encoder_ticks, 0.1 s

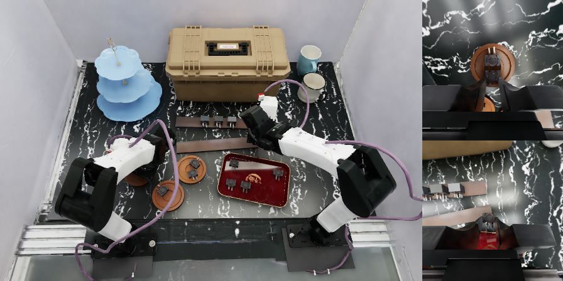R joints 37 91 56 -22 31 36, 334 -145 85, 69 -13 -71, -17 -99 3, 31. L joints -25 89 48 -52 -35 -94, 239 262 33, 22 53 -82, 93 -37 0, 30. Camera -164 50 946, 49 -3 -87, -5 -100 0
2471,3081,2689,1794,2396,2454,31,1765,3060,2597,1454,1655,978,30

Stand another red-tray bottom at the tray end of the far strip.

2442,3173,2801,1828,2365,2399,20,1765,3060,2597,1454,1655,978,19
